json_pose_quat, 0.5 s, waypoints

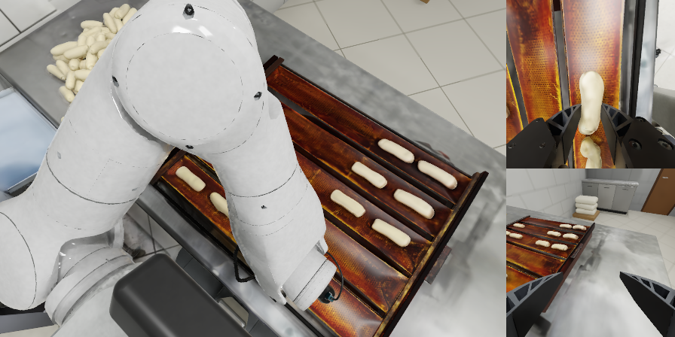R 259 -418 243, 75 29 -59, 37 -93 1, 89. L 214 -59 83, 14 -10 -99, -99 1 -14, 33. Camera 113 -13 787, 29 25 -92, 65 -76 0
{"right": {"position": [0.259, -0.418, 0.243], "rotation": [0.078, -0.876, -0.171, -0.445], "gripper": 0.089}, "left": {"position": [0.214, -0.059, 0.083], "rotation": [0.013, -0.697, 0.712, -0.084], "gripper": 0.033}}

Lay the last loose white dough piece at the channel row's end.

{"left": {"position": [0.214, -0.059, 0.079], "rotation": [0.011, -0.699, 0.709, -0.087], "gripper": 0.044}}
